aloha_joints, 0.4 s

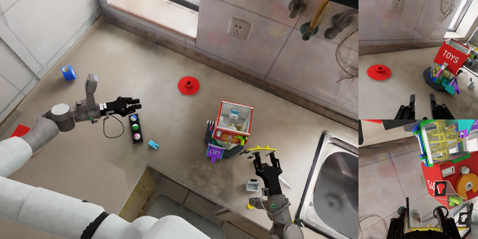R joints 84 74 -126 -124 -102 33 18, 448 -132 183, 84 55 -4, -52 81 28, 53. L joints -46 107 80 -103 -101 -12 -50, 400 369 208, 69 -70 -17, -62 -70 35, 24. Camera 99 26 1024, 36 19 -91, 47 -88 0
[-0.809, 1.862, 1.392, -1.793, -1.755, -0.203, -0.870, 0.35, 1.474, 1.292, -2.199, -2.165, -1.785, 0.575, 0.306, 0.76]

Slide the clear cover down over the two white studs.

[-0.809, 1.862, 1.392, -1.793, -1.755, -0.203, -0.870, 0.35, 1.275, 1.083, -2.152, -2.206, -2.388, 0.566, 0.819, 0.18]
